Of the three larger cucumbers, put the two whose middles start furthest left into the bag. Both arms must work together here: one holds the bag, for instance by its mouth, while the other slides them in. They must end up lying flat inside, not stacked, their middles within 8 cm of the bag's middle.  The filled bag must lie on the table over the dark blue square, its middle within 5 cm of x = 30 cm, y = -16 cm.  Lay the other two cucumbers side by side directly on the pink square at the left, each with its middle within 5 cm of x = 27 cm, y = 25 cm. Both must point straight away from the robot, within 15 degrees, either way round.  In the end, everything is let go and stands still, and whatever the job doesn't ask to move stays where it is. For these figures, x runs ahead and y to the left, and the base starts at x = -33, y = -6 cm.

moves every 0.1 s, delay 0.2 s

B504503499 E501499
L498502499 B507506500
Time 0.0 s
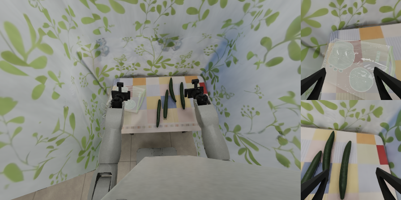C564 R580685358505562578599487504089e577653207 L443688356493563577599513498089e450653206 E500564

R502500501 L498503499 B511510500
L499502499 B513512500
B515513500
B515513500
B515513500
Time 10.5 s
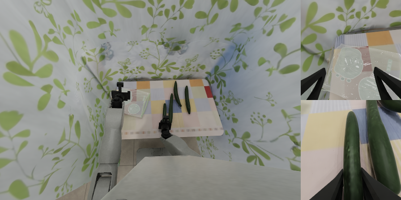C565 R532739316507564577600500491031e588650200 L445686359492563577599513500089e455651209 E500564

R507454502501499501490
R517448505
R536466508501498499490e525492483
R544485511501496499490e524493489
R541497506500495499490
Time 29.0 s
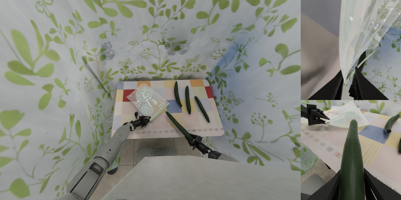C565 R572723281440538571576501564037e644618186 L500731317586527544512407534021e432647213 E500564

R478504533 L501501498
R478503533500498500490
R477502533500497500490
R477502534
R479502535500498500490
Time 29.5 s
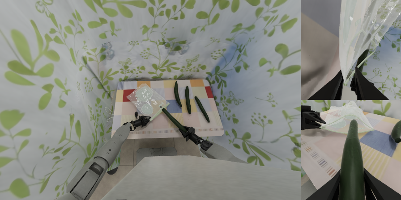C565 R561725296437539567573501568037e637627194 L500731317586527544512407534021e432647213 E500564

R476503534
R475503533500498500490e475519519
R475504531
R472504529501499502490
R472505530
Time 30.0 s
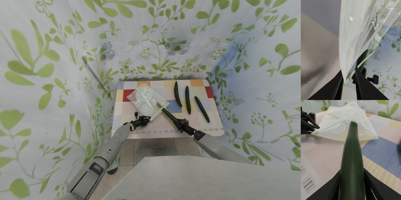C565 R551727311435540565571500571037e629635204 L500731317586527544512407534021e432647213 E500564

R476504527502500502490
R474503528502501502490
R472505528502500502490
R474504526
R471502527502500503490
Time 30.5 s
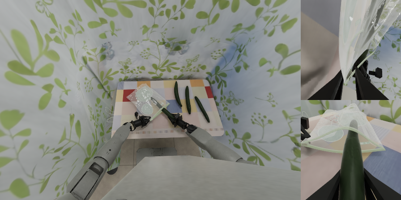C565 R541730323434537566571500571037e617642213 L500731317586527544512407534021e432647213 E500564

R471503528502500503490
R474504526
R473502527502500502490
R472502527
R472504527501500502490
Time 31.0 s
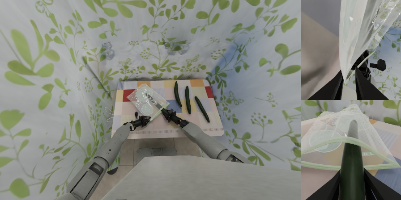C565 R530733334433534566571500571037e604646223 L500731317586527544512407534021e432647213 E500564

R471503527
R477503520
R483502514500500501490
R489499509500500500514
R492498506500500500513
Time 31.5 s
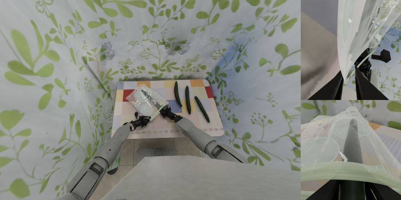C565 R520735344432531566570501571037e593648233 L500730317586527544511407534021e432647213 E500564

R494498504500500500512
R496497506
R497497506
R497497506
R497497506
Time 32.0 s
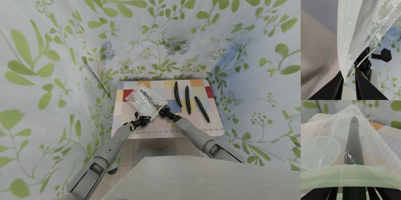C565 R518736344431531566569500572047e591648234 L501731317586527544512407534020e432647213 E500564

R504494498
R511493490
R519488479
R526487473 L499502500
R525490477e526497471 L498501502
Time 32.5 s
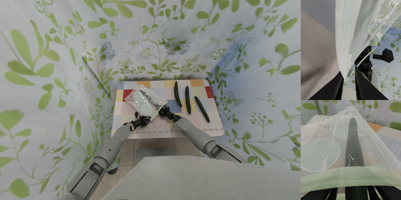C565 R518733343431531566569501572048e593648231 L501730317586526543511407534020e432647213 E500564

R527483477e531494467 L498501502
R526471472 L498501502
R520467473 L496502503
R520474482 L496502504
R513492489 L496501504
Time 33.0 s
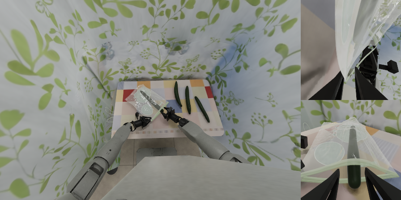C565 R527720333431530566570501572048e607645218 L502730316587526541512407534019e433647213 E500564

R504506486497499499500 L496501504
R500513486497499499500 L497501504
R501514486496499499500 L497500504
R501513487497499499500 L496500504
R502512489497499499500 L496501504
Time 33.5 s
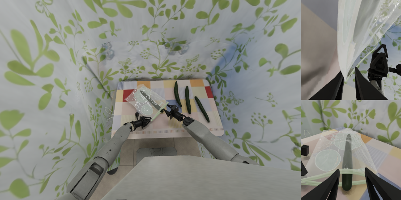C565 R531711335432526568570498571048e615643215 L502730315587527541512407534019e433647213 E500564

R501510491 L497501504
R501506495 L497500504
R501502498 L496501504
L496501504
L497500504
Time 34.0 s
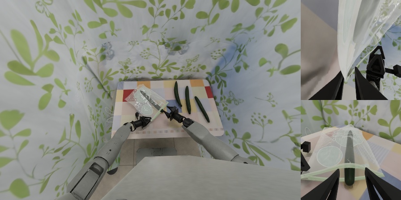C565 R531713333432528567570500571048e614643214 L502730315587527541512407534019e433647213 E500564

R501500501500501500500e498501499 L496501504
R502498507501503500500e493503497 L496501504
R505497513501505500500e487505496 L496500504
R508494520502508501500e480508495 L497500504
R510493523502510501500e475509493 L496501504
R515496522501512501500e470510491 L496501504
R521500520500513501500e467510489 L496500504
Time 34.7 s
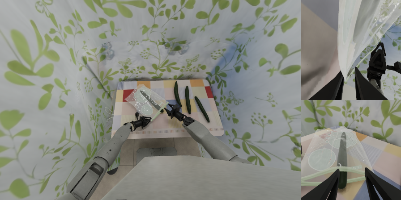C565 R536712339437527573576499565048e610645213 L502730315587527541512407534019e432647213 E500564

R526503516499515500500e465509488 L496501504
R529507512498515500500e465508487 L496501504
R531511506497515501500e465507487 L496501504
R533514500496515501500e466505487 L496500504
R532516495496514500500e468504487 L497500504
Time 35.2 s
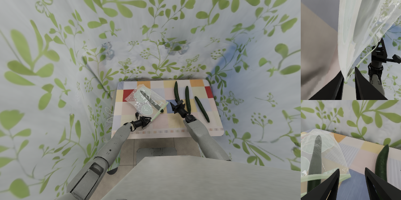C565 R551712350458528586590499544048e595649207 L502731315587527541512407534019e432647213 E500564

R529517491496513500500e472503488 L496501504
R524517489496511500500e476502490 L496501504
R517513490497508500500e482501493 L496501504
R510508494498504500500e488501496 L496501504
R503503498e495500499 L497500504
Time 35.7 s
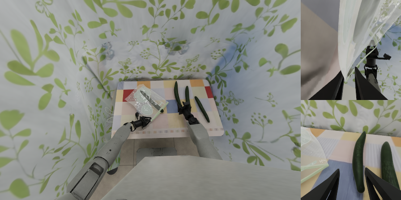C565 R568719348478533592597500524048e583650202 L502731315587527541512407534019e432647213 E500564

L496500504
L496501504
L496501504
L496500504
L496500504
L496501504
L496501504
L496500504
R501512508 L496500504
R502524517500498500500 L496501504
R500529522 L496501504
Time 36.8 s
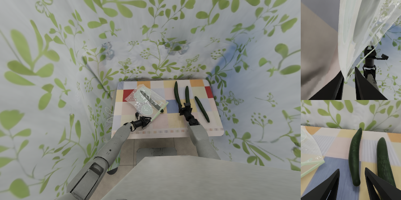C565 R570721347480535592598500521048e580651202 L502731315587527541512407534019e432647213 E500564

R500521529 L496501504
R496517528 L496500504
R493517525 L496500504
R492513517 L496501504
R494508512 L496501504
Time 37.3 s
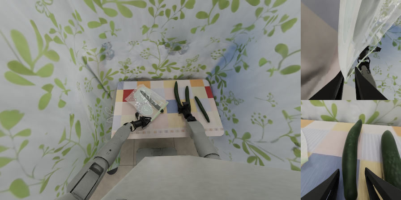C565 R571734356480536591598500522048e579651218 L502731315587527541512407534019e432647213 E500564

R497502507500499500460 L497500504
R498500503500499500460 L497500505
R499500500500500500468 L496501504
R499501499500500500468 L496500504
R499501499500499500468 L496500504
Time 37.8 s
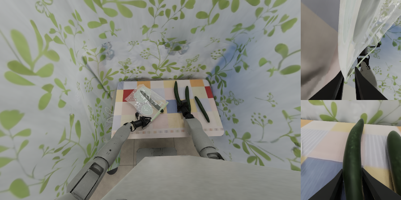C565 R569737361479535591598500522033e577651225 L502731315587527541512407534019e432647213 E500564

R499489500 L497500504
R499478499 L497501504
R500462492 L496501504
R504450486502498500490 L496500504
R509463475503494500490 L496501504
